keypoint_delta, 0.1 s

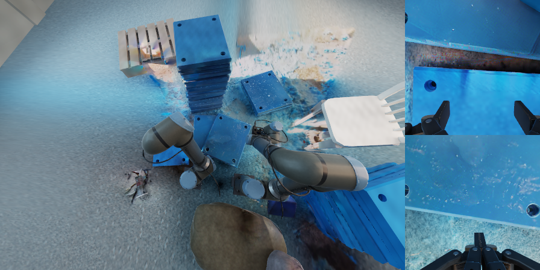R 405 1053 292, -19 98 3, 25 2 97, 1. L -275 1115 373, 10 100 1, 12 0 -99, 88. Camera 1317, -6 95 30, 100 6 0

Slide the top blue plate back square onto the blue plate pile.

R501508503506502505504501497 L492488503501500499503500499
